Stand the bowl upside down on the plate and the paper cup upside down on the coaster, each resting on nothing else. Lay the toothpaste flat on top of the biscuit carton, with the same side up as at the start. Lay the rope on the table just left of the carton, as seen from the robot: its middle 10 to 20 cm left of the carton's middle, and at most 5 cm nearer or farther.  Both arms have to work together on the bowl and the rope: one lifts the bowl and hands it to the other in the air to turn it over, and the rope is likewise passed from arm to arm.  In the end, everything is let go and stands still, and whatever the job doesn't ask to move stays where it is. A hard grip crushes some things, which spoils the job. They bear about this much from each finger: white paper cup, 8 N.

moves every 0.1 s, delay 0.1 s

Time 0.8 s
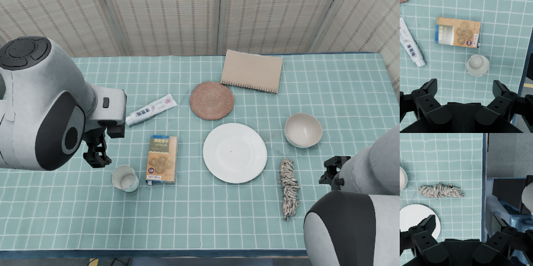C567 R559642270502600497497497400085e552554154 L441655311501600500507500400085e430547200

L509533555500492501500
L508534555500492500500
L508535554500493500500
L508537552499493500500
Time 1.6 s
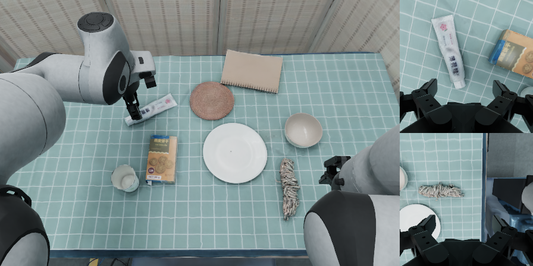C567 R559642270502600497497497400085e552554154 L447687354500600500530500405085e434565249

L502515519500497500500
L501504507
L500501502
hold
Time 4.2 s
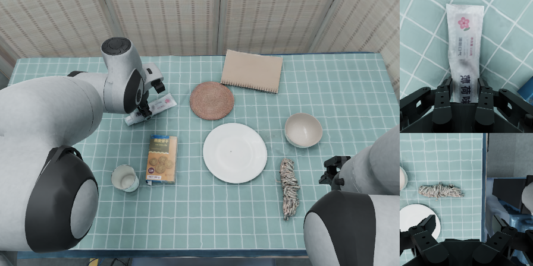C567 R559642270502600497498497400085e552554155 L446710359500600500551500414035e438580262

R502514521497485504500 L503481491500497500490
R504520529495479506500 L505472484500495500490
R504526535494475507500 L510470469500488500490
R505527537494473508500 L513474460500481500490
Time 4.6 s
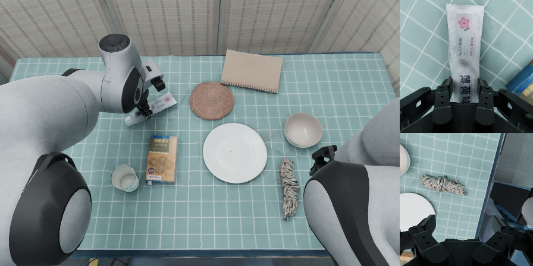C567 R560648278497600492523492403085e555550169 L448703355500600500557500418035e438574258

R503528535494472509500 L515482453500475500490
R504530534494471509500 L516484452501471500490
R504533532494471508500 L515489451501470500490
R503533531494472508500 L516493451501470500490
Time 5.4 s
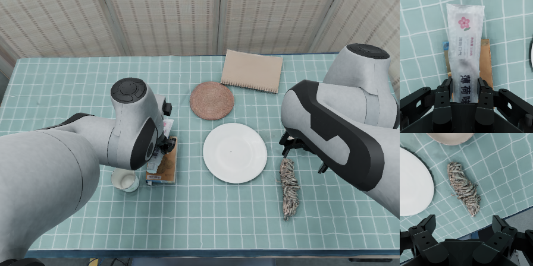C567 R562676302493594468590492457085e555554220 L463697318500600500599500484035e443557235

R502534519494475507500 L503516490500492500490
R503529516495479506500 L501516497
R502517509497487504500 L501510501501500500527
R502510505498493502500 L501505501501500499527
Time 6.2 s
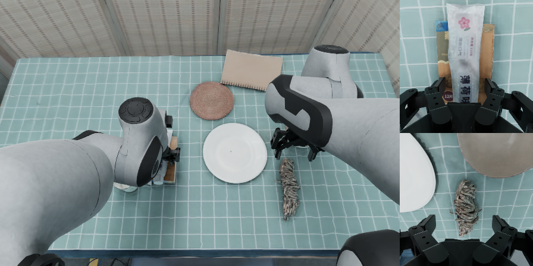C567 R562691310497591458600500494085e554565239 L464704313500600500600500494061e445558236

hold
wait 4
R500505499500500500493 L500494500
R501511497500500500493 L500489500
R501522494500500500495 L499475499
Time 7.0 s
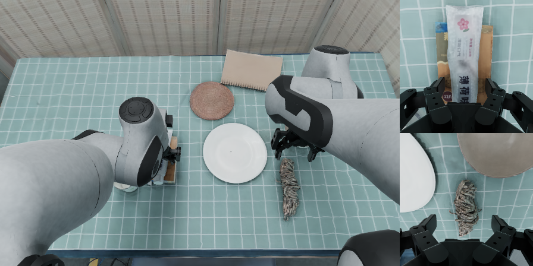C567 R562692310497591458600500494080e554565239 L464703314500600500600500494062e444557235

R500530492 L498466499
R499532491 L498460498
R498529490 L499461498
R499521492 L499472498
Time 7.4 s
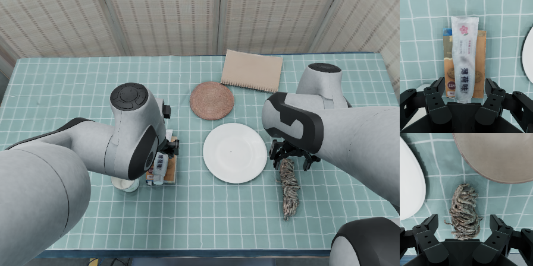C567 R562703306497591458600500494078e554567242 L464690314500600500600500494062e440553227

R499516493 L498481499
R499509497500500500460 L498493498
R499506499500500500460 L499498499
R500503501500500500460
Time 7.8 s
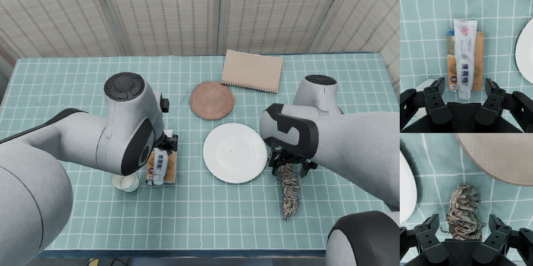C567 R562709303497591458600500494066e554569244 L464683314500600500600500494062e438551222

R500502501500500500460
R500501500500500500460
R500501501500500500460
R500501500500500500460
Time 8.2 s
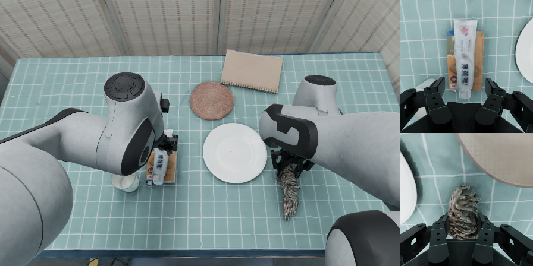C567 R562709303497591458600500494038e554569244 L464683314500600500600500494062e438551222

R500501500500500500464
R500501500500500500464
R500495500500501500464 L501496499501503499523
R499490500 L501492498502506498523
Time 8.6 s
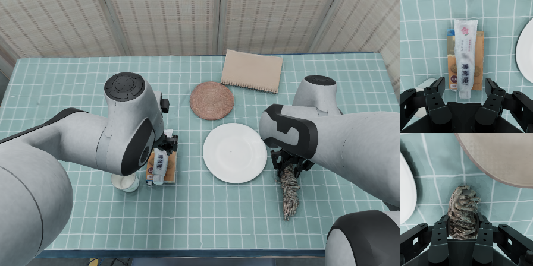C567 R562709303497591458600500494036e554568243 L464683314500600500600500493064e437551221

R490474501499507500490 L502484497505514496520
R481462502499512500490 L503479495507520494511
R465455504500518500490 L504474493509524493500
R455457505500522500490 L504472492510526492500
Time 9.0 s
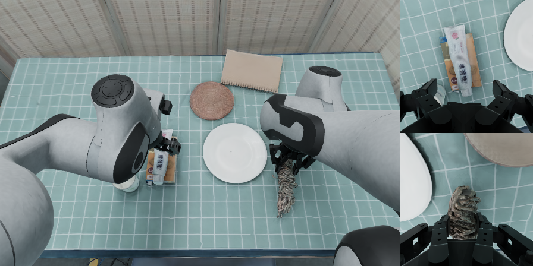C567 R557699304492591458598500481036e554565239 L465676313506600507595497470085e434549214

R445465504500524500490 L506472491510527492500
R442470505500525500490 L507474489509527492500
R440477506500525501490 L511478485509527492500
R439481507500525501490 L513480484510527492500
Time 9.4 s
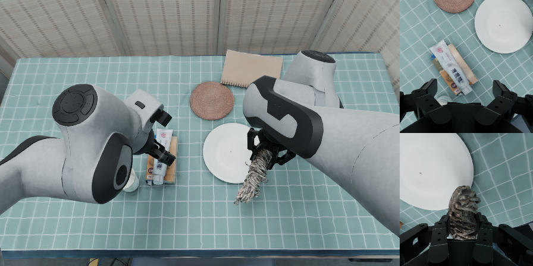C567 R534685306478591464585500447036e551559231 L468664309521597516575495434085e426547201

R438486508500526500490 L512488482509524492500
R436488507500526500490 L512493482508522493500
R440490506500523500490 L509499487505515495500
R446492506500521500490 L507501492504509497500
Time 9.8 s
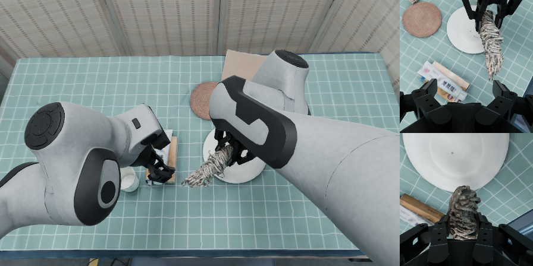C567 R505679309465591476557500418036e546557226 L474659301537591518546499411085e418548194

R464495505500515500490 L502501498502504499500
R477496502501509500490
R493498500500504500490
R498497500
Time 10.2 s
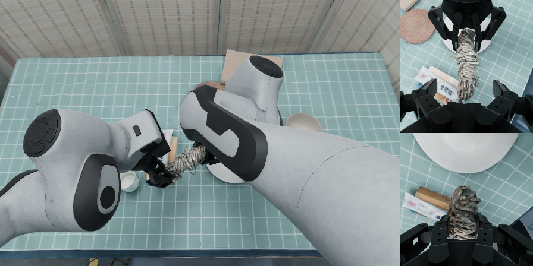C567 R494678310462591482543500410036e543556225 L475660300538591518543500410085e417548193

R499498499
R499498499
R499498499
R499498499
R500498499
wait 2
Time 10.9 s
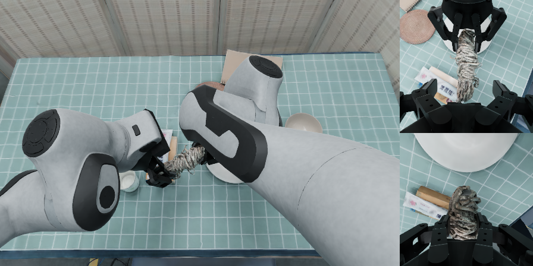C567 R494678310462591482543500410036e543556225 L475660301538591518543500410085e417548193

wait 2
L503505500500501500493
L505510500500501500493
L510521502500502500495
L513529504
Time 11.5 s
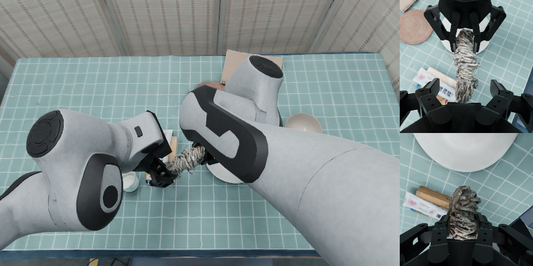C567 R494678310462591481543500410036e543556224 L476662300538591517542500409078e418548196

L514532505500502500500
L514530506
L510522507
L507517506
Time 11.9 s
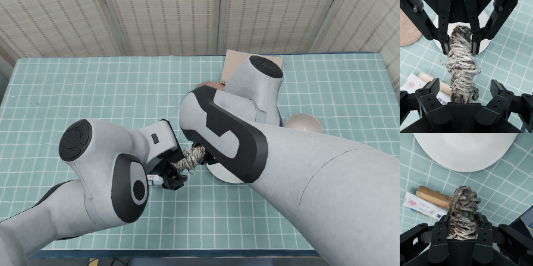C567 R494678310462591481543500410036e543556224 L481674302539591516540499408078e426547206

L504510503501500500460
L502506502501500500460
L500503502500500500460
L499501502500500500460
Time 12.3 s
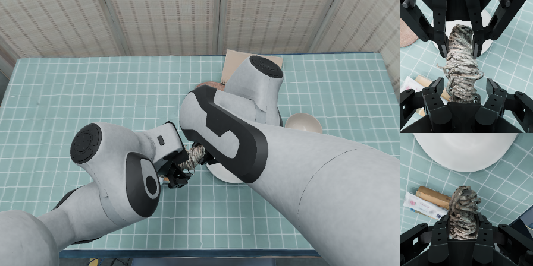C567 R494678310462591481543500410036e543556224 L483677303539591517540500408061e431548210

L499501502500500500460
L500501500500500501460
L500502499500500501463
R499499501 L500502499500500501466
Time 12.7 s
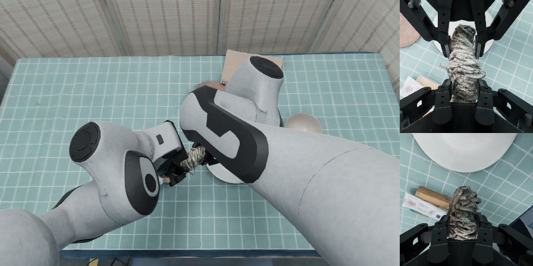C567 R494678310462591481543500410036e544556224 L483677303539590517540500408034e431548211

R499499501 L500502499500500500466
R499499501 L500502499500500500466
R499499501500500500539
R499499501500500500539
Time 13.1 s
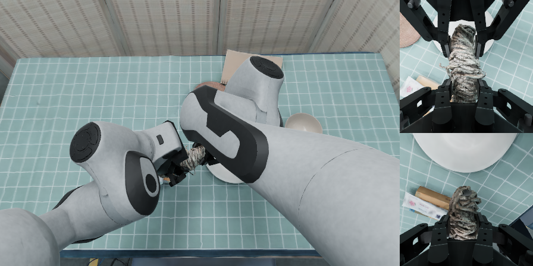C567 R494678310462591481543500410036e544556224 L483677303539590517540500408034e431548211

R501494502500500500539
R504490502500500500531
R512481502500500500533 L497498501
R520477501499500499525 L493497504
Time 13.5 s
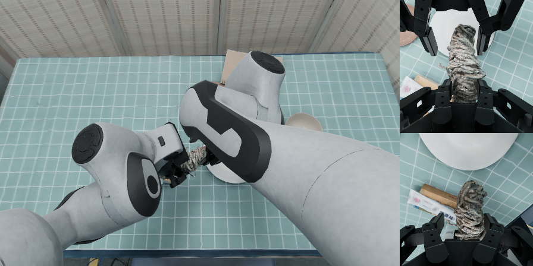C567 R495673311461590482543501410069e545555222 L483678303539591517540500408034e431548211

R530476498499500499516 L478496507
R536478494499500499508 L466495508
R543487488 L448495512
R545491485 L440495513500502500490
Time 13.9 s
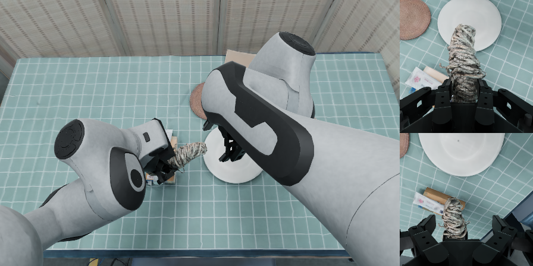C567 R506664311461590482542500409085e548553217 L473677305539591517540500408034e428548210

R535497487 L437500514
R524498490 L439502514500502500490
R510501495 L441509515
R506503496 L441515516499502500490
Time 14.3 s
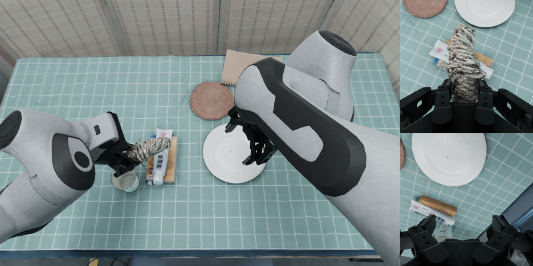C567 R518660308461590482542500409085e551550212 L447678309539591517538501408034e424548211

R504504497 L445525515
R503504497 L449530515500502499490
R503503498 L459540512
R503503498 L468544511
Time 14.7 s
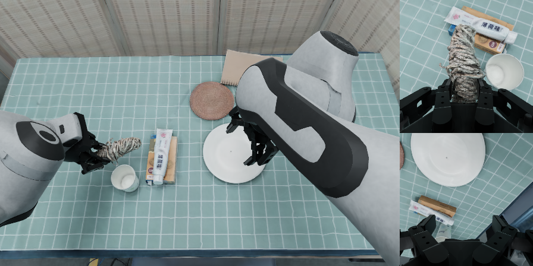C567 R518661308462591482543500409085e551550212 L424689313539591515536500407034e431552225

R503502499 L482542508501501500490
R501502499 L490537506
L497524504
L498518503
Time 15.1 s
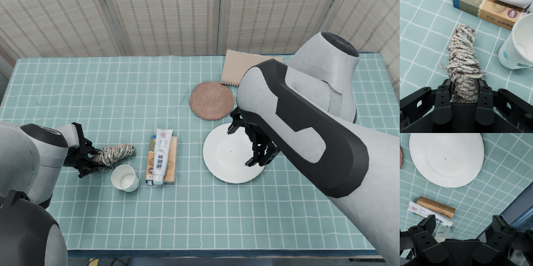C567 R519661307462591482543500410085e552550212 L417706315539591515535500406034e439561243

L500509502500500499538
L500506502500500499538
L499504501500500500538
L499502501500500500530
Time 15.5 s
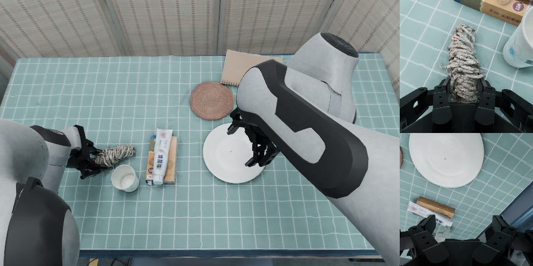C567 R519661307462591482543500410085e551550212 L417709316540591515535500406046e440564246

L499499501500500500521
L499499500500500500512
hold
hold
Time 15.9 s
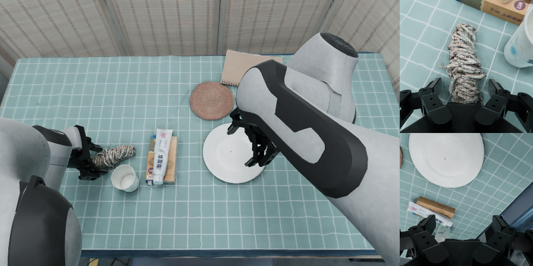C567 R519661307462591482543500410085e551550212 L417710316540591515535500406072e440564247

hold
hold
hold
hold
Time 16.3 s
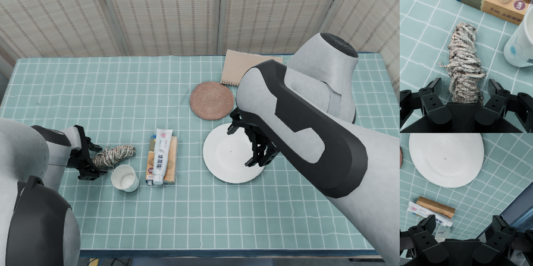C567 R519661307462591482543500410085e551550212 L417709316540591515535500406072e440563246

hold
R492500500500501499500 L499494500
R484500499500503498500 L498489500
R464501497501507495500 L494475498
R452502495501510493500 L491465496
R439503493502511491500 L491460496
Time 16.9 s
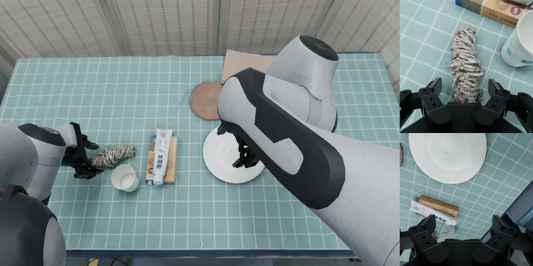C567 R509662307465592485536498407085e549550211 L415703316539591515535500406072e437560242

R437505494501513490500 L492463496
R437509496501514490500 L495477496
R437513497501513490500 L498486497
R438516498501513490500 L500496498
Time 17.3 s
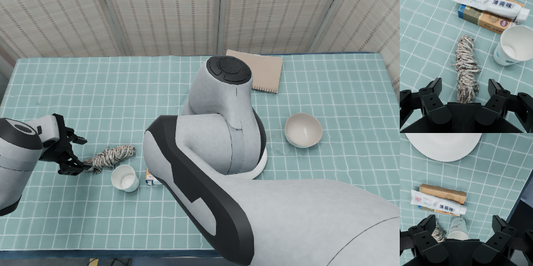C567 R482664303476597492518497402085e543551211 L412690314540591516535501406072e431554230

R439518498501513489500
R440522498501513490500
R441526499501513490500
R448528499501512491500
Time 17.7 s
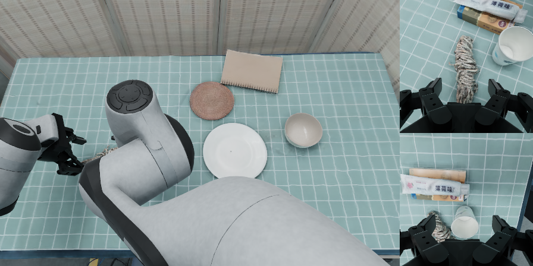C567 R456673299489599497499497400085e532557220 L412689314539591515535500406072e431553229

R455528500501511491500
R471519501501508493500
R482512502500505495500
R495503502500503498500
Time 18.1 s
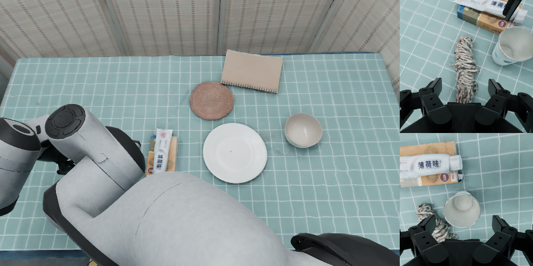C567 R439684298499600500485500401085e520566227 L412689314540591515535500406072e431553229

hold
R502499501
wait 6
R501506500
R502511500
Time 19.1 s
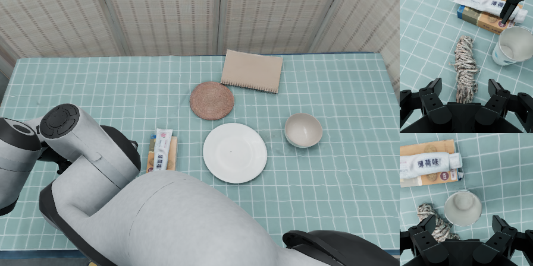C567 R439684298500600500483500401085e518567228 L412689314540591515535500406072e431553229

R502523502
R501532503
R500536503
R499534502
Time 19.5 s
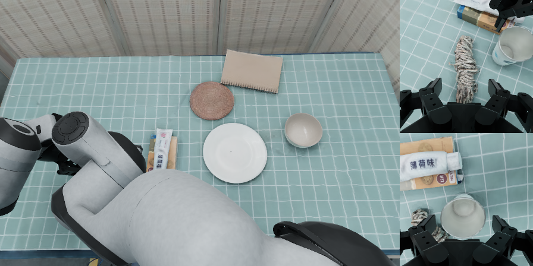C567 R440694298500600499483500401085e516570231 L412689314540591515535500406072e431553229

R498525502
R498520501
R498511502500500500479
R499506501500500500479
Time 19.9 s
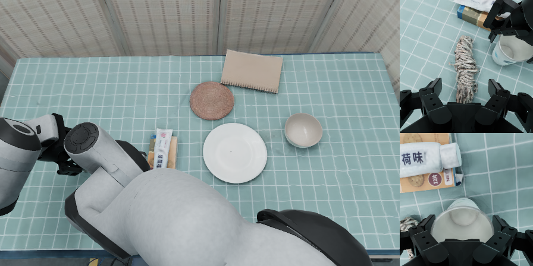C567 R440704298500600500484500401084e513575234 L412689314540591515535500406072e431553229

R499502502500500500482
R499502501500500500491
R499502500
hold
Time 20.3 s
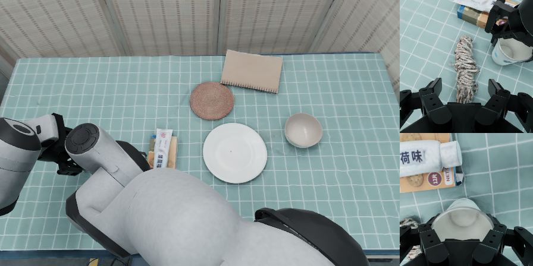C567 R440704299500600500484500401064e513575234 L412689314540591515535500406072e431553229

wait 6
R500496500 L503497501499499498513
R500491500 L506494501497497496513
R501478501501500502500 L513486502494493491511
R502467501501500504500 L518481503492491487500
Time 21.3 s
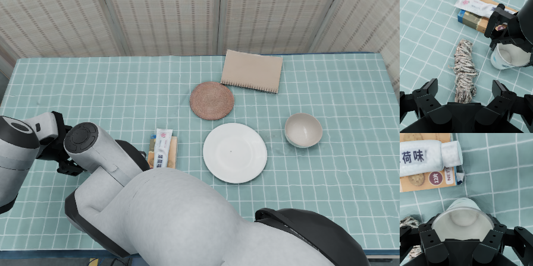C567 R439703299500600500483500401064e514574234 L414688315543589514539496408084e431553229

R507462502502501509500 L523476504491489484500
R511464504503501513500 L525476506490487483500
R517468508505501517500 L528478506489487483500
R519470509505501519500 L529479507489487483500
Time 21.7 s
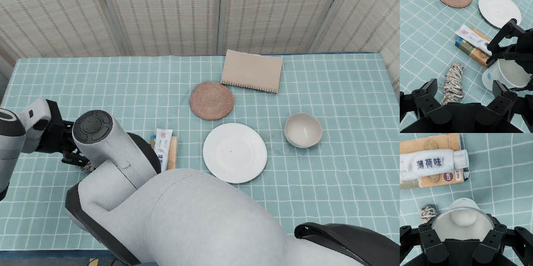C567 R442688302486599504482502402064e522566229 L424678317561578512550473418085e429553228

R521473511505501520500 L529482508490488483500
R522475512505501519500 L529483508490488483500
R523477514506501519500 L530485509489487483500
R524478514506501519500 L530485510489487483500
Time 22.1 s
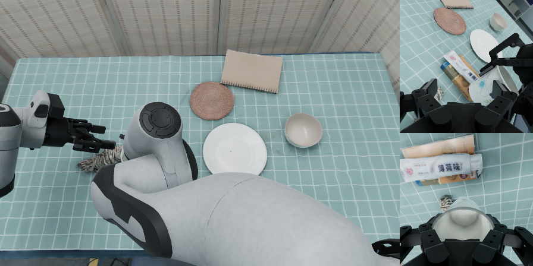C567 R450677308461591511479503402064e535559226 L436670320577562515554449433085e430554230

R526481515506501520500 L531487510490487483500
R527482516506501520500 L531489510489487483500
R527483518506501520500 L532490510489487483500
R527484517506501520500 L533490511490487483500
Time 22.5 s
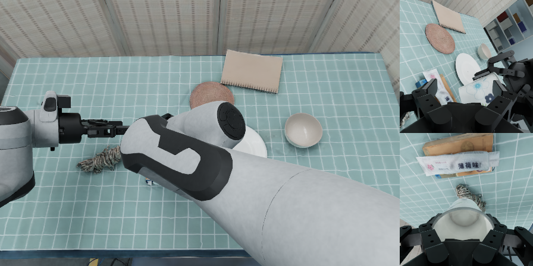C567 R461670316438576518476503403064e545557226 L449664325587543523549426453085e431555232

R527486518506501519500 L533492511490487483500
R527488518507502519500 L533493510489487483500
R528490519507502519500 L532495511489487483500
R529490520507502519500 L532495512489487483500
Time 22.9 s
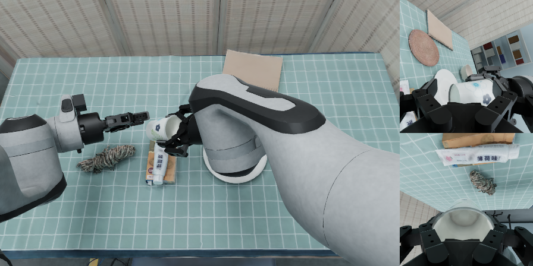C567 R472665324420555525472503404064e555557228 L462661331590524535534410473085e433556234

R530492520506501519500 L533497512489487483500
R529492520506501519500 L534498512489487483500
R529493520506502519500 L531499511490488484500
R530494520507502518500 L528499510491489486500
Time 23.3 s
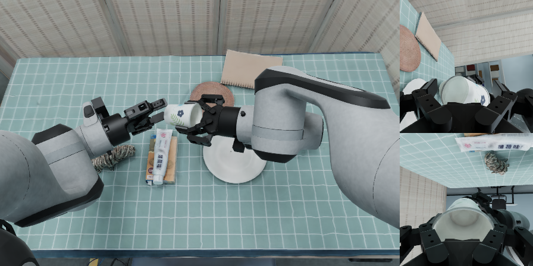C567 R486661334408525530469501405064e567563234 L477659337586506551511401494085e438557237

R527494518506502517500 L518499507494492490500
R525495517505501516500 L512499504496495494500
R517497511504501511500 L504500501498498497500
R511497508503500506500
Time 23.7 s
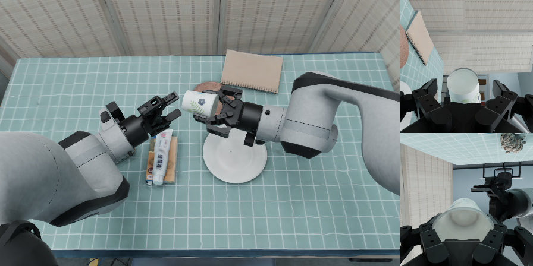C567 R495660340406504533467499406064e577570240 L482658340581500558501400499085e441558238

R503497502
R500497501
hold
hold
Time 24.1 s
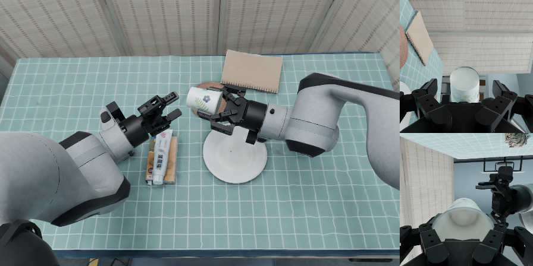C567 R497659341406500533467499406064e579572242 L482659340581500558500400499085e441558238

hold
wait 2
L504500502499500500495
L508500505499500500495
L517500512
